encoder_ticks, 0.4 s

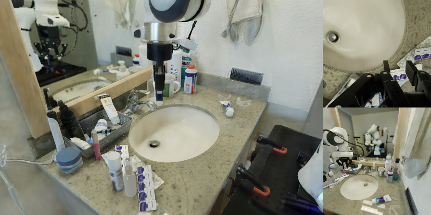R joints 13 3 -3 -132 8 131 -38, 492 112 202, -7 10 -99, -65 75 13, 32. Camera 112 575 504, 54 -68 -50, -78 -62 0
2194,2081,2019,551,2143,3542,1617,32

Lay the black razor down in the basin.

2194,2193,2036,647,2162,3595,1526,32
